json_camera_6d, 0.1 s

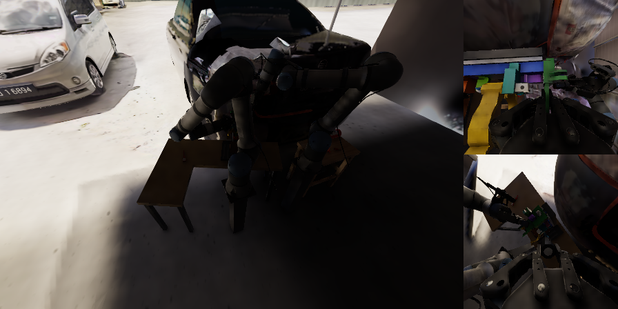R 138 -319 1085, -33 68 65, 58 -40 71, 33. L 21 -231 1127, 88 -37 31, -1 -66 -75, 9. Camera 1448, 0 -70 -71
{"right": {"position": [0.138, -0.319, 1.085], "rotation": [-0.746, -0.613, 0.259, 0.576, -0.398, 0.714], "gripper": 0.033}, "left": {"position": [0.021, -0.231, 1.127], "rotation": [-0.482, -0.651, 0.586, -0.010, -0.665, -0.747], "gripper": 0.009}}

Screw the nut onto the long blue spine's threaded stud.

{"right": {"position": [0.138, -0.319, 1.085], "rotation": [-0.746, -0.613, 0.260, 0.576, -0.398, 0.714], "gripper": 0.000}, "left": {"position": [0.021, -0.231, 1.127], "rotation": [-0.482, -0.652, 0.585, -0.010, -0.664, -0.748], "gripper": 0.003}}
